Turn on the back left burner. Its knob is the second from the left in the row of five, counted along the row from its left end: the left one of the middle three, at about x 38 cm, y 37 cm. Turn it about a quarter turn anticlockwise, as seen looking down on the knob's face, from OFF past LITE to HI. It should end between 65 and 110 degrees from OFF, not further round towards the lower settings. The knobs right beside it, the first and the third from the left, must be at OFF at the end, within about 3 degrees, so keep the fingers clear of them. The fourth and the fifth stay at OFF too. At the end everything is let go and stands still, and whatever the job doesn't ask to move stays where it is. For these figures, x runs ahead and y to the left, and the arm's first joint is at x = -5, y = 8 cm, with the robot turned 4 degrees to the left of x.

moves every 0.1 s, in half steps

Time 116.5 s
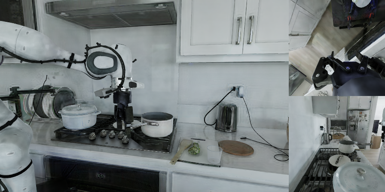C510 R479567420501599483454515587087e362490397

R486500520502494500460
R472500540502488500460
R457498564504482500460
R443498582506478502466
R435496587508476502476
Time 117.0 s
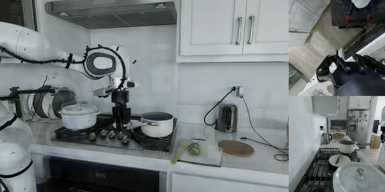C510 R475567429502599484448515584049e361490396

R431496585508476502485
R431496581508474502495
R431496581508474502500
R431498581508474502500
R433500581508474502500
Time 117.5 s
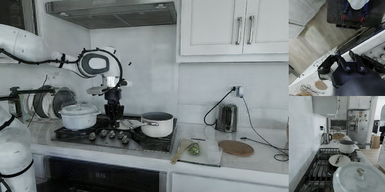C510 R465567445504599488436511576039e358491394

R435502581508474502500
R437504581508474502500
R439504582508474502500
R441506584510474500500
R445508586510474500500
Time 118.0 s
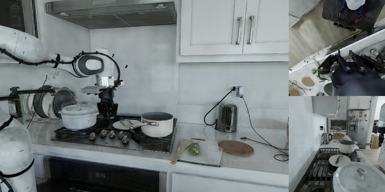C510 R454568461503600492425508566039e357492392

R447510586510474500500
R449510586510474500500
R451514588510474500500
R453516590510474500500
R455520592508476502500
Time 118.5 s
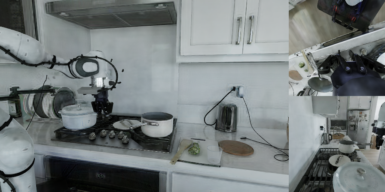C510 R445570476504600497416506554039e358491392

R459524592508474502500
R461526594508474502500
R465526594508474502500
R467528596508474504500
R469530598508474504500
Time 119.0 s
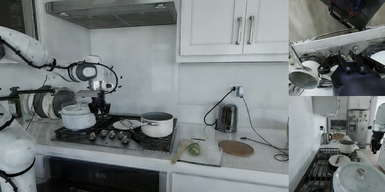C510 R437576492504600501409503541039e363490396

R471530600508474504500
R475534600508474504500
R479538600506474504500
R481540598506476504500
R489528576506482504500
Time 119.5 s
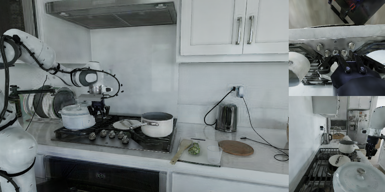C510 R433583507503600504404502528039e369488404

R493528568504488504500
R496524560504492502500
R496524558504494502500
R496522554504494502500
R496518548
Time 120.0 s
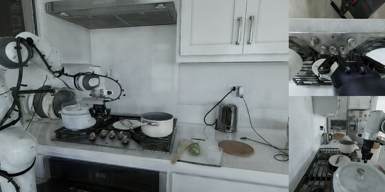C510 R432589516502600505403501523039e375488411

R498516540
R500512536
R500510532
R500510530
R500510530
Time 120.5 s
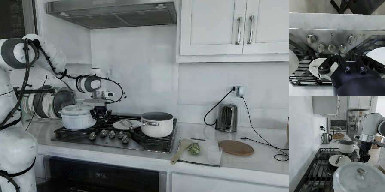C510 R432592520501600506403500522039e377488415

R500508528
R500504524
R498500520
R498498516
R498496514
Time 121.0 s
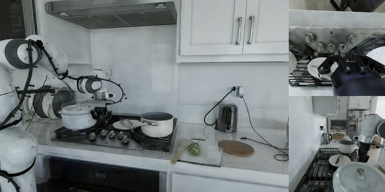C510 R432593521501600506402500522039e379488416

R498496512
R498496512
R498496512
R500498508
R500500504
hold
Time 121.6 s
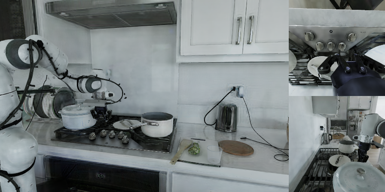C510 R432592523501600507403500522039e379489417

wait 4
R502514498
R504528496
R504542496
R504548494
R504546492
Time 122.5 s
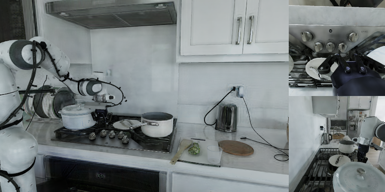C510 R432597524501600507403499523039e380489419

R504534490
R504528490
R504522490
R504522490
R504524490
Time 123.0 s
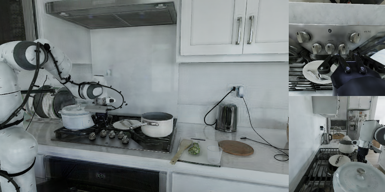C510 R432602524500600507403499523039e382489421

R504520490
R504518490
R504516490
R504512490
R502508488
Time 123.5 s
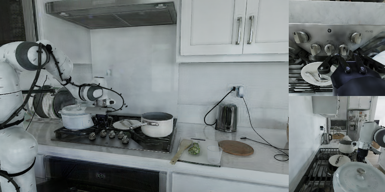C510 R432604524500600507403498523039e383490422

R502506488
R502504488
R502504488
R502504488
R502504490498500496461
R502500492500500498461
R502498494500500498465
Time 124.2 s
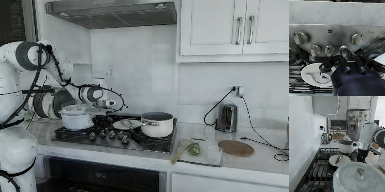C510 R433605523501600507403500523021e383490422

R500496496500500500474
R500496496500500500484
R498496496500500500485
R498496496500500500485
R498496496500500500485
R498496496
R498496496
R498496496
R498496496
R498496496
R498496496
R498496496
R498496496
R498496496
R498496496
R498496496
R498496496
R498496496500476498490
R498496496498452496490
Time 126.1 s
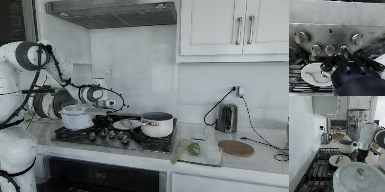C510 R433605523502600507402500518015e383490422

R498496496498414494490
R498496496498386492490
R500496496496364492490
R500496496496352492490
R500496496496348492490
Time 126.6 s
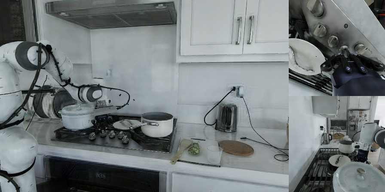C510 R432605523503600507415506448015e383489422

R502496496496350492490
R502496496496368494490
R502496496496388496490
R504496498496426498490
R504496498496458500490
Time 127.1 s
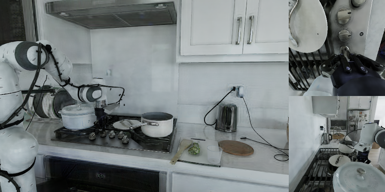C510 R432606523503600507469508405015e382489422

R504496498498478502490
R504496498498488502490
R504496498498492502490
R504496498498494502490
R504496498498496502490
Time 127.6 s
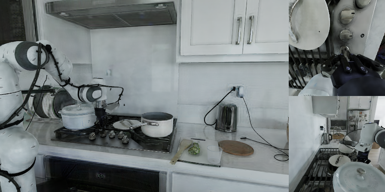C510 R432606523503600507475508404015e382489421

R504496500
R504494500498498502529
R504494498498500502529
R504492500498500502528
R502494506500500502518
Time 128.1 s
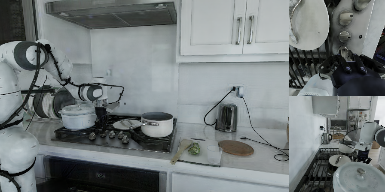C510 R433604521502600506476506403038e382489420

R498482508500500502509
R494466508
R494434502
R492408498
R490398492
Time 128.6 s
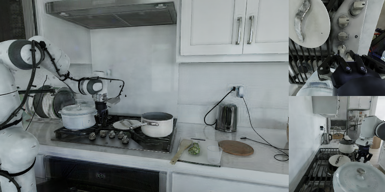C510 R433594520502600504476505403043e380489417

R488398490
R486420490
R486442494
R488474502
R492496510
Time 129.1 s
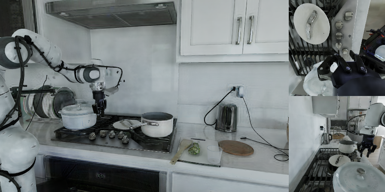C510 R432578516503600505476506403043e374488409

R492508514
R494514516
R494514518
R494512518
R496512516
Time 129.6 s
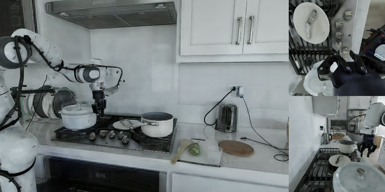C510 R431578516502600505476505403043e374488409

R498512516
R500508514
R502504512
R502500508
R500498506
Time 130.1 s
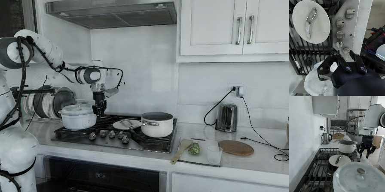C510 R432580518501600506475506403043e375488410

R500496502
hold
hold
hold
hold
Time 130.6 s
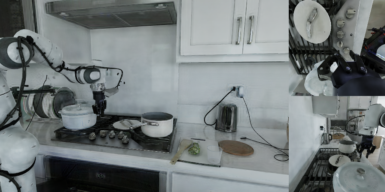C510 R431580518501600506476506403043e375488411

hold
hold
hold
hold
hold
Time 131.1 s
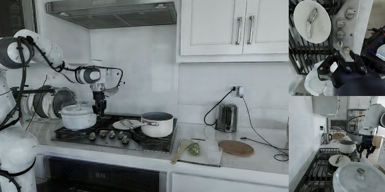C510 R431580518501600506476506403043e375488411

hold
hold
hold
hold
hold
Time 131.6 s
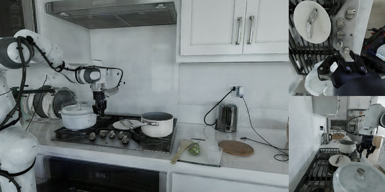C510 R432580518501600506476506403043e375488411

done
